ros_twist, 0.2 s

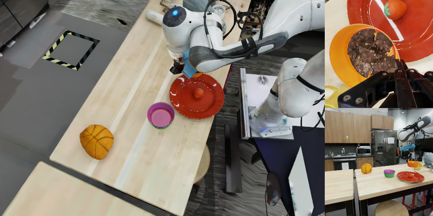R 432 -76 153, -17 -19 -97, 66 71 -25, 1. Camera 481 494 904, 4 -45 -89, -100 -7 -1

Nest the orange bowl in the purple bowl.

twist: {linear: {x: 0.133, y: 0.227, z: -0.005}, angular: {x: 0.00, y: 0.00, z: 0.00}}
gripper: {position: 0.000}
